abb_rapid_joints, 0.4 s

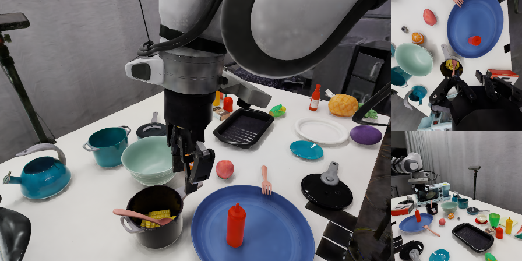R joints 23 20 11 -107 0 133 -32, 538 364 190, 3 10 -99, -91 41 1, 54. Camera 311 588 487, 56 -63 -53, -76 -65 -3
MoveAbsJ [23.1,20.0,10.8,-107.5,-0.2,132.6,-32.0], vmax, fine, tool0;
g_MoveTo 54.0;

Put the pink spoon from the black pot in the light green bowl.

MoveAbsJ [26.3,32.5,9.4,-86.5,-3.0,123.3,-26.4], vmax, fine, tool0;
g_MoveTo 45.5;
